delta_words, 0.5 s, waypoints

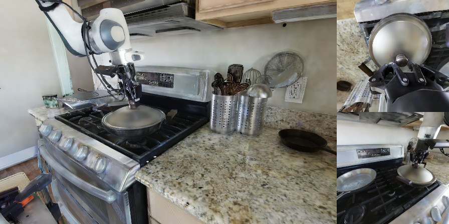R -151 196 706, 12 99 12, -69 0 72, 43. Camera 359, -1 32 95, 100 2 0

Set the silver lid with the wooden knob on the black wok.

R left 1 down 1 near 2 tipnear 1 open 40
